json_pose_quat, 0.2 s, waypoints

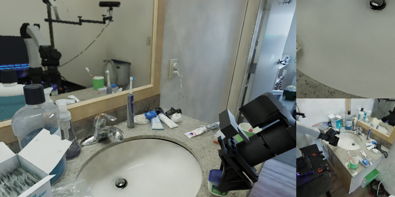R 364 43 46, 60 34 -72, 47 -88 -2, 32. Camera 244 434 396, 68 -65 -34, -68 -73 4
{"arm": {"position": [0.364, 0.043, 0.046], "rotation": [0.100, -0.901, -0.223, -0.358], "gripper": 0.032}}

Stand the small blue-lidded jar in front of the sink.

{"arm": {"position": [0.379, 0.043, 0.037], "rotation": [0.097, -0.893, -0.220, -0.379], "gripper": 0.021}}
